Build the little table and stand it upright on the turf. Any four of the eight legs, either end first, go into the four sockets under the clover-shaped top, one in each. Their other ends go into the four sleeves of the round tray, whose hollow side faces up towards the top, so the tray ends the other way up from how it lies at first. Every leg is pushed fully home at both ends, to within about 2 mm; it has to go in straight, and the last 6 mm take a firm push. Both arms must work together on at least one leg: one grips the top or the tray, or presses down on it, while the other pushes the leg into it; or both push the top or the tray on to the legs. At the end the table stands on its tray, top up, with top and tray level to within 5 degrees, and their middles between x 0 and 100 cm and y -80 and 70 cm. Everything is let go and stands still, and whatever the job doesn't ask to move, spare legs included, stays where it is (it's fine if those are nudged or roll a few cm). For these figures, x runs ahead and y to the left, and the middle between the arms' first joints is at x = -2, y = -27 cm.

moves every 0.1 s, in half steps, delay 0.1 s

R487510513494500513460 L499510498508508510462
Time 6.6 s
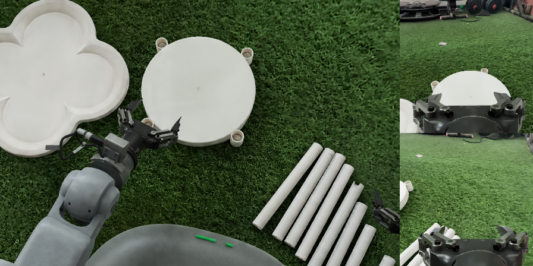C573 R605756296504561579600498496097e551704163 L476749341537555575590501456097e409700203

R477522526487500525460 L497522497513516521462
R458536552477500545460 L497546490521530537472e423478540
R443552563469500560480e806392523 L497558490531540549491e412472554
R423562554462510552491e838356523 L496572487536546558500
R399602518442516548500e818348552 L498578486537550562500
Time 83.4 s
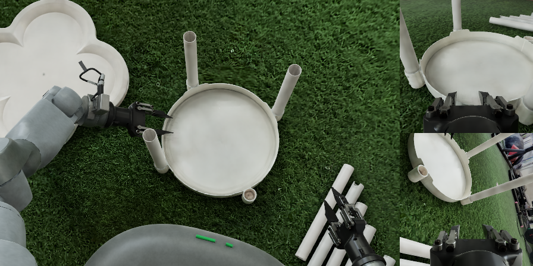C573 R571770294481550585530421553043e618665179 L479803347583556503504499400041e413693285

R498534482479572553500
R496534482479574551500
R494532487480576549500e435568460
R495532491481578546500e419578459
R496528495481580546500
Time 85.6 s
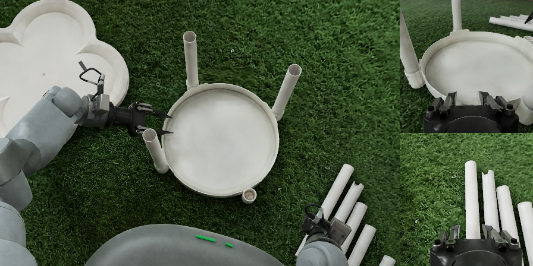C573 R574803284524589540585501448043e578702173 L479803347583556503504499400041e413693285

R499536498e506504517
R497530499
R496528499
R494516500500500500460
R497506499500500500460
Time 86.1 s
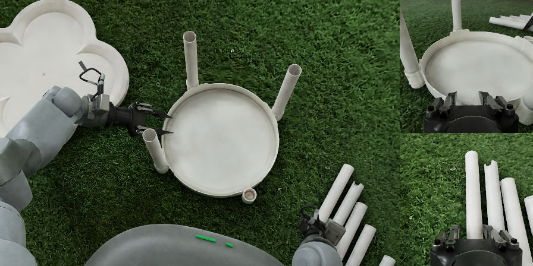C573 R573810285524589540585500448037e578703176 L479803347583556503504499400041e413693285

R499502498499500498469
R499502498497500499473
R497502499498500501473
R500500500500500500473
hold
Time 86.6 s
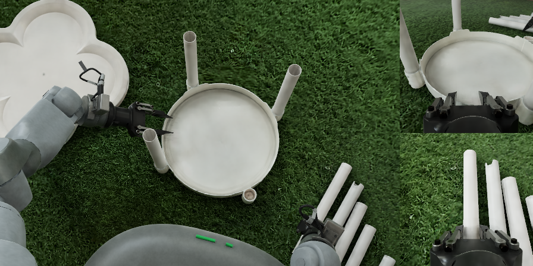C573 R573811285524589539585500448028e578703176 L479803347583556503504499400041e413693285

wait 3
R499478498
R500456500504500499490
R500416506510490492490
R503390510512482486490
R501400516514452472490
R497424522515424462490
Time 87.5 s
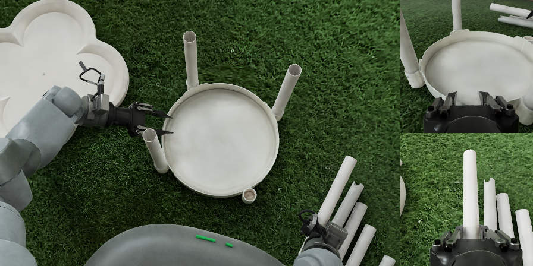C573 R573794286527584548590495457028e584697172 L479803347583556503504499400041e413693285

R497446511511414456490
R500448513511416456490
R500448513511416456490
R502448512511416456490
R504450511511418456490
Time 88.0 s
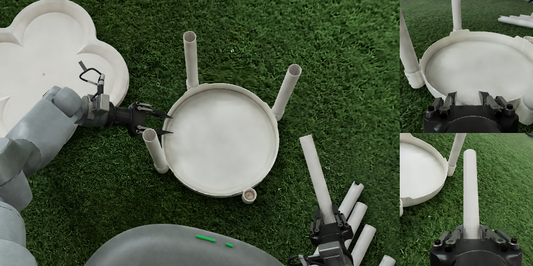C573 R572779291510568573588460525028e608678174 L479803347583556503504499400041e413693285

R504450511510418455490e557418519
R497452511509420451490e544430517
R494450515511424450490
R482448516513424450490
R479454513512426446490
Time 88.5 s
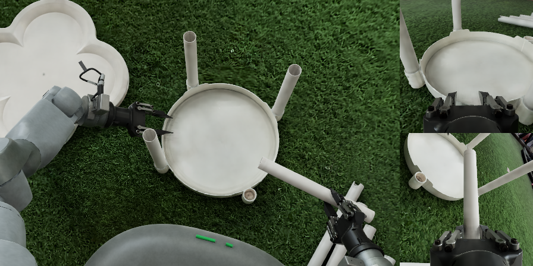C573 R569766296481562576527429565028e621661180 L479803347583556503504499400041e413693285

R471454516513428443490
R464452518515430443490
R452454515519432441490
R446458513523434442490
R434464509530436442490
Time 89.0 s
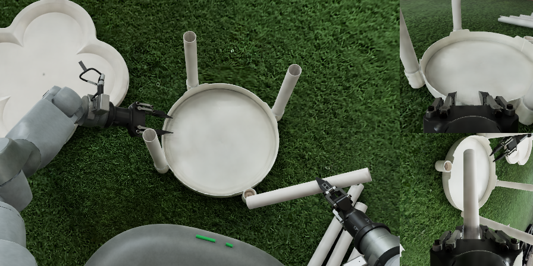C573 R561756300469566568447429545028e625654185 L479803347583556503504499400041e413693285

R428468506534438443490
R413476499539440445490
R409480498544440448490e487536506
R407486492544444454490e485542505
R413490492545450458490
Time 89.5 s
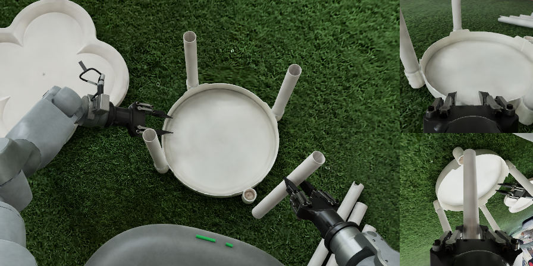C573 R543749301464559572408466482028e624659188 L479803347583556503504499400041e413693285

R427496494538458467490
R439506493529466474490
R457514503521478481490
R466522507513486487490
R480526509506494494490
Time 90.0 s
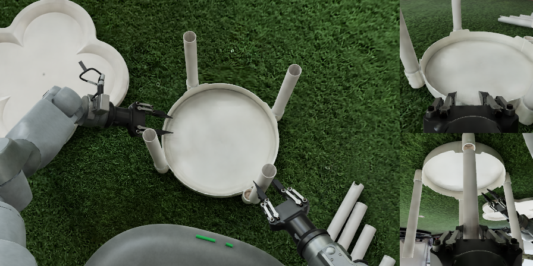C573 R528750300455548575414500448028e621667191 L479803347583556503504499400041e413693285

R490526509
R496516506
R497504503
hold
hold
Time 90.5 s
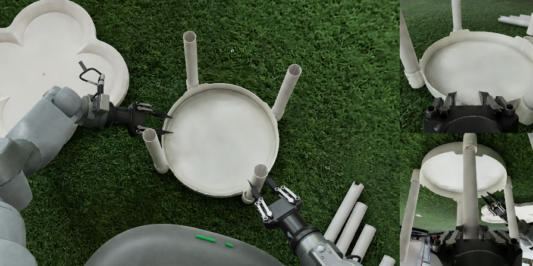C573 R526754302455548575415503447028e619671193 L479803347583556503504499400041e413693285

hold
R499506504499500503490
R499512509
R501514508
R499512504
R498508501
R497502499
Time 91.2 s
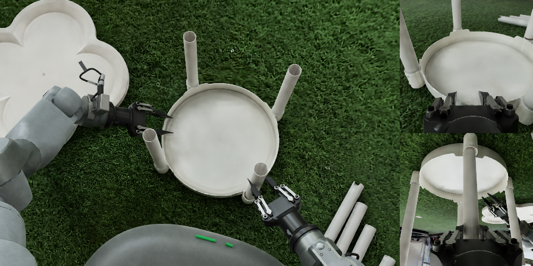C573 R526756303455548575415502447028e618672194 L479803347583556503504499400041e413693285

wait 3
R497502499
R495502497
R497502497
hold
hold
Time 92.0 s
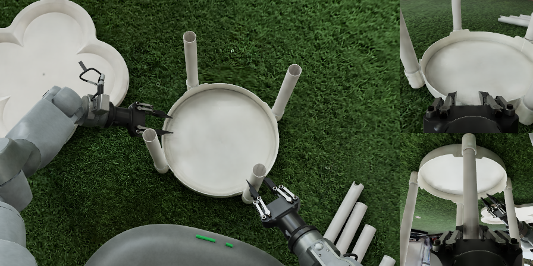C573 R526757303454548575415502447028e618673194 L479803347583556503504499400041e413693285

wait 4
R502502499
R502504499
R500506500
R500506500
R498504501
R500504500
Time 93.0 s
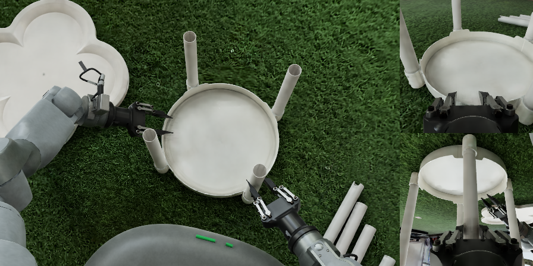C573 R526758303454548575415502447028e618673194 L479803347583556503504499400041e413693285

R500506500
R500506500
hold
hold
hold
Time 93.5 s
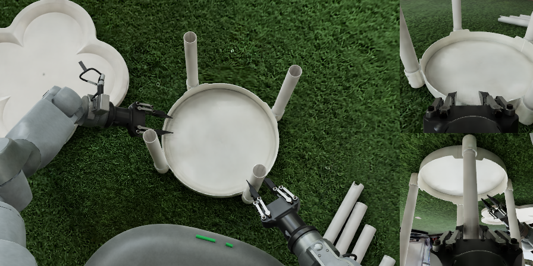C573 R526758303454548575415502447028e617674194 L479803347583556503504499400041e414694286

R500506500 L495508504
R500510500 L488514508
R501514497 L486516509
R501516497 L479520507
R503518495 L478518503
R504520494 L475516502497496505500
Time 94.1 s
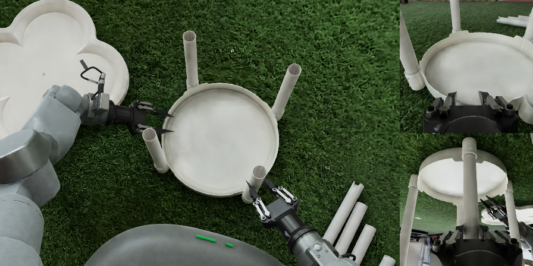C573 R526760303454547575415502447028e617675194 L480804349584554502502501400041e424694290

R505526490 L478514497
R506528487 L479514494
R506528485 L479514494
R505528484 L479514494
R506524485 L479514494497498505500
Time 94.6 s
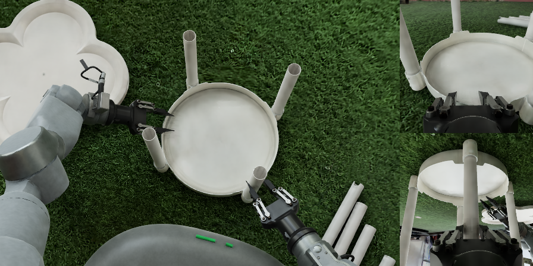C573 R526762303454545576415502447028e616676194 L480804349584554503502501400041e427694291

R509524489 L479514494497498505500
R507524489494500500490 L479514494497496505500
R505524488493500498490 L479514494497496505500
R502512493495500497490 L488504495497498505500
R499502498494500496490 L496492495497498505500
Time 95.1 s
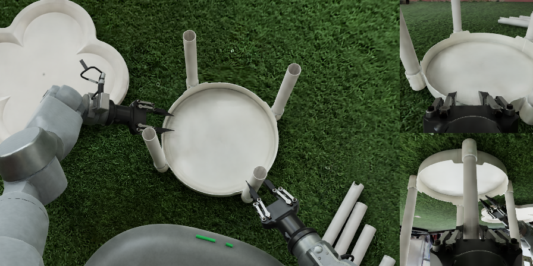C573 R526762303453545576415501447028e616676194 L480804349584554503503501400041e426694290

R501504496495500497490 L498492492
R503502497 L501496491
R503504497 L504502494
R503504497 L503502497
R504504499
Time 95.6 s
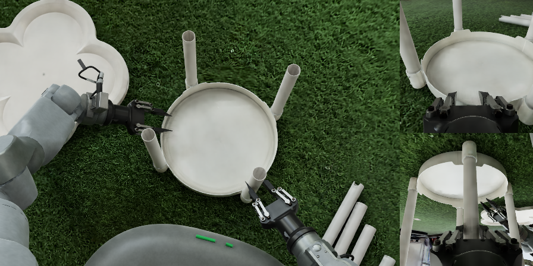C573 R526763302454547575415501447028e616676195 L478803348583556503504500400041e415693286

R504504499
R502502499
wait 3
R502502499499500498528
R502502499499500498528
R500500500500500500525
R497494503503500501508
R497496503
hold
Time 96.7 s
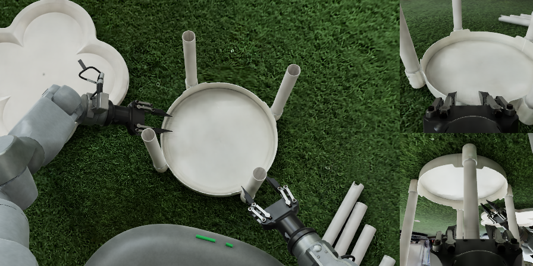C573 R526764302454548575415501447055e616675194 L478804348583556503504500400041e413693286

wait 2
R511496482 L494480500
R522494463 L490462501
R552474460 L456452489511496501500
R574452470 L433452475521494501500
R592428506 L405464447530492507500
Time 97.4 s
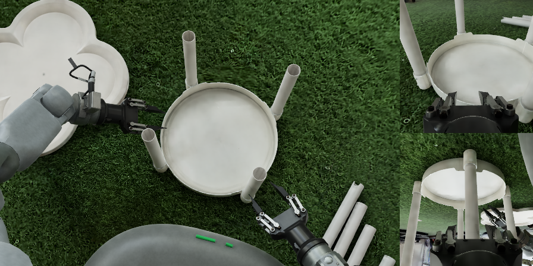C573 R532760296454547575415500447055e619668191 L472798348582557509507505400041e399689280

R598412536 L404466445538488507500
R599400552501496496500 L405468434540488506500e396436407
R596404549496490493500 L403470435540486508500e418440415
R598402550492482490460 L398472445539484510500
R599402552492476488460 L392478445538484513500
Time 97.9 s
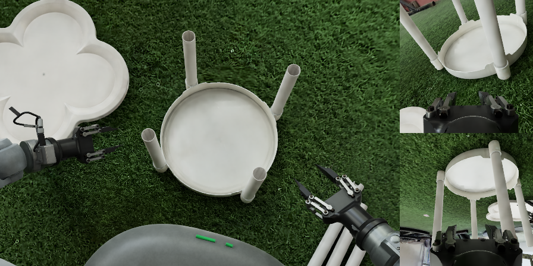C573 R554740303450551570419499442050e627648187 L443792335573556539517540410041e372674259

R601406553491472486460 L387486450540484519500
R597412553489470485475 L383496452537482524500
R582424547491474486488 L380504459536480528500
R567436544494478489500 L377510464536478533500
R543460528494486494500 L374520469533476538500
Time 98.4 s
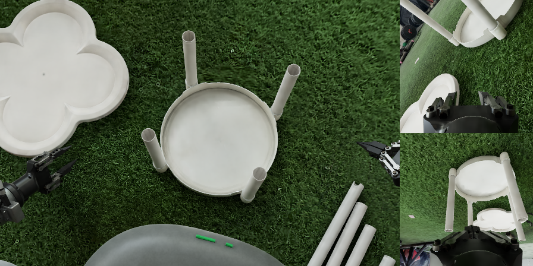C573 R574719313440564549437500423000e629642190 L414790324552550569518573434041e365666247

R531468524496492495500 L373528472531476543500
R511486509 L377528479528476541500
R504492507e499512503 L383526481528476539500e536558442
Re497510499 L407530492523482531500e544564454
R501496502 L425536501516484524500
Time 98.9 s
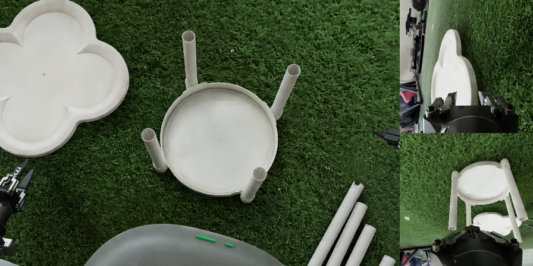C573 R579715316440567544441500419000e629645195 L386796317521541589501591458041e369675235

L455530517509490514500
L480524521504496505500
L492512513
L496504506
hold
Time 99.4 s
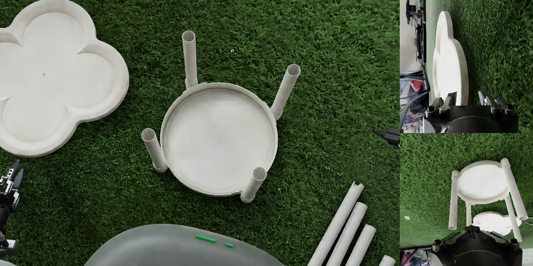C573 R579714316440567544441500419000e629645194 L378802319512537592496593463041e377686233

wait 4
L499506517
L502510531
L502510539
L503508535
L502504533
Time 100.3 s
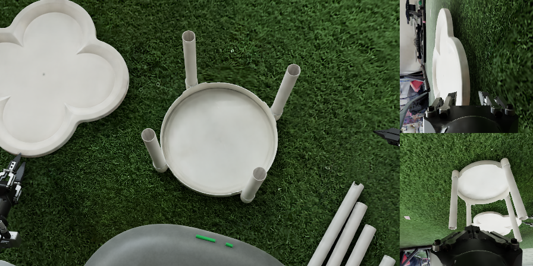C573 R579714316440567544441500419000e629645194 L379804325512537592496593463041e379688236

L504502530
L504500530
L504500530
L505500528
L504500526
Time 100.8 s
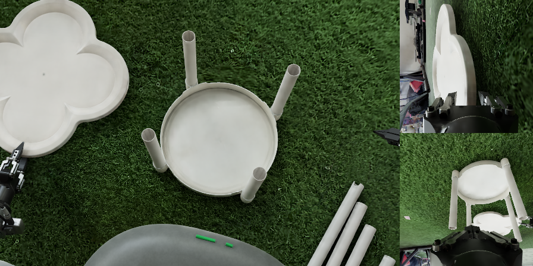C573 R579714316440567544441500419000e629645194 L380804333512537592496593463041e381689239

L501502515500500500460
L499500504500500500460
L500500500500500500470
L501500502500500500479
L500500500500500500479
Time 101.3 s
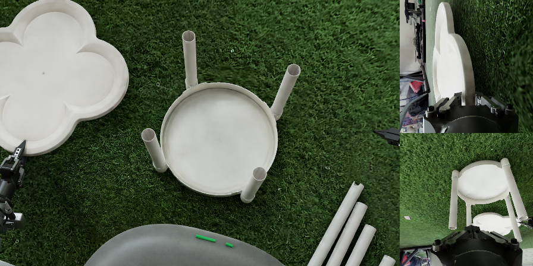C573 R579714316440567544441500419000e629645194 L380804335512537592496593463021e381690240

L500500500500500500479
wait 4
L500476500508500499490
L500452500518500498490
L498426501527500498490
L497408503532500496490
L499390503532500496490
L497378503530498496482
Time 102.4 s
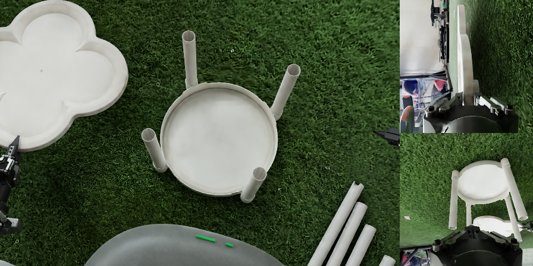C573 R579714316440567544441500419000e629645194 L381789335514519597498598481018e379687238

L504356507530500495482
L513350506525504494482
L526352502515508495490
L535354499508510498490e433380494
L548352499505514496490e441370507
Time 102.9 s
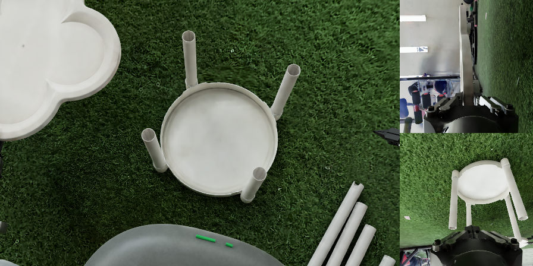C573 R579714316440567544441500419000e629645194 L382756333517502599499600498018e365667236

L552352500503514495490
L570362494503520497490
L593376489505528496490e483382583
L617408479503538495490e498416572
L627432478503542497490
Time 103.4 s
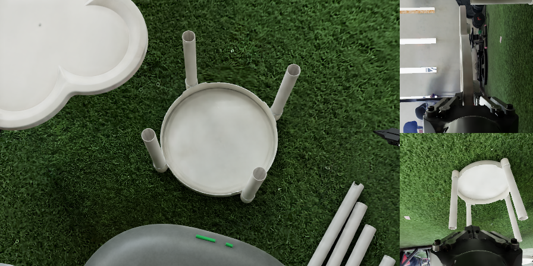C573 R579714316440567544441500419000e629645194 L397726330535502594500600499018e356637248

L637460476503546497490
L639478474503548497490
L636490473503548497490
L635492475503546497490e495534464
L627492478503542497490e495544459
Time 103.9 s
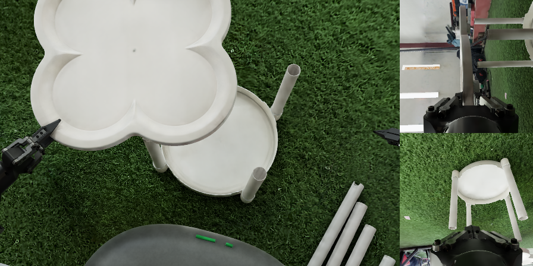C573 R579714316440567544441500419000e629645194 L432721322571501570500600498018e357633256

L623488483504542494490
L604486489504536494490
L583492490505528496490
L549502497503516497490
L527508500501506497490
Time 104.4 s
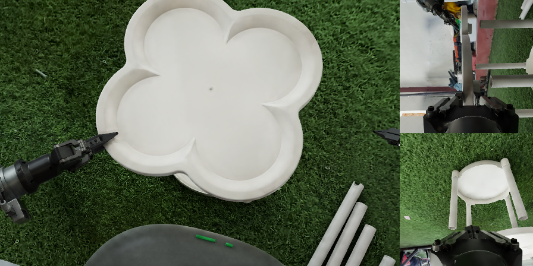C573 R579714316440567544441500419000e629645194 L458721316590500543501600499018e357644249

L508506506
L503496503
L502492506
L501492504
L501490504
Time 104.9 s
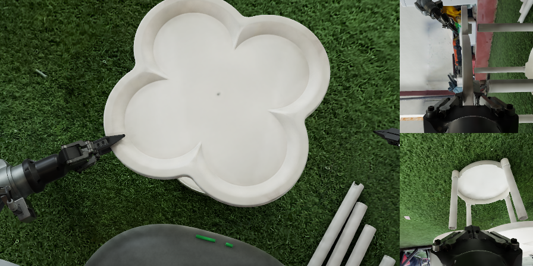C573 R579714316440567544441500419000e629645194 L460723316591500542500600499018e358648247

L501492504
L503492501
L501492502
L501494502
hold
hold
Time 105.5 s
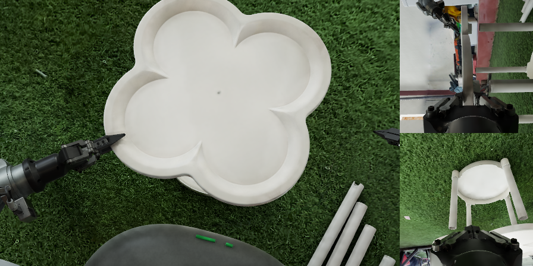C573 R579714316440567544441500419000e629645194 L461722316591499542501600500018e358649247

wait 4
L507510502500502500490
L514518504499504503490
L511524503
L506524500
L504520499
L501520497
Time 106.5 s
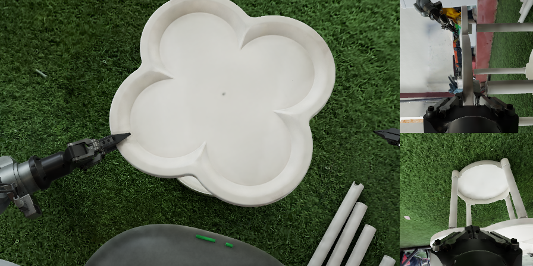C573 R579714316440567544441500419000e629645194 L463725317591499541501600500018e359653246

L499514498
L499510498
L499506498
L501506497
L501506496
L501506496
L499504498
